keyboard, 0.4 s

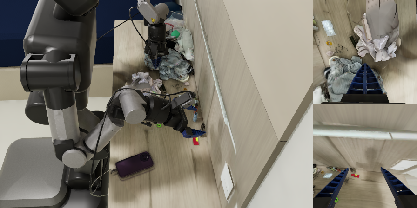R 151 888 657, 82 54 18, 21 1 -98, 102. L -1 1067 1143, -2 97 -24, -99 1 13, 0. Camera 1149, 0 77 64, 100 0 0

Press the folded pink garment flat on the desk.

L> a2 f21 w1
